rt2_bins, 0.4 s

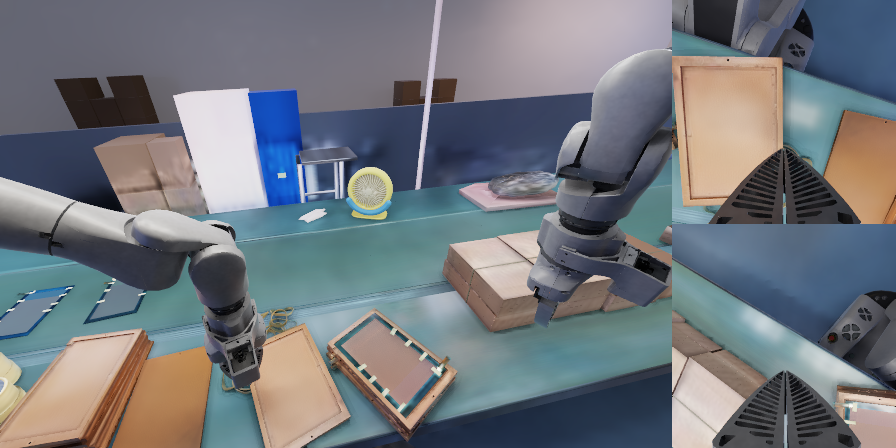R 237 -341 205, 14 -18 -97, -64 73 -22, 0. L 211 235 84, 8 10 -99, -48 88 5, 0. Base. Camera -115 26 632, 87 3 -50, 1 -100 -4

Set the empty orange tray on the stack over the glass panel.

0 128 128 128 128 128 128 255 113 120 132 119 125 126 255 128 128 128
